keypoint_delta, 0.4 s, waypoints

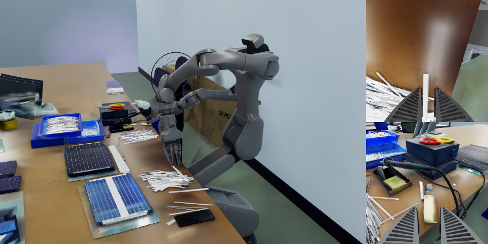R -216 791 2170, -81 53 25, 30 0 95, 41. L -42 783 1557, 16 95 -28, 88 -1 47, 22. Base. Camera 820, 0 34 94, 100 0 0

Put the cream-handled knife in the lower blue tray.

R478512504499501496501499504 L490508504504500502496500498 B500500500
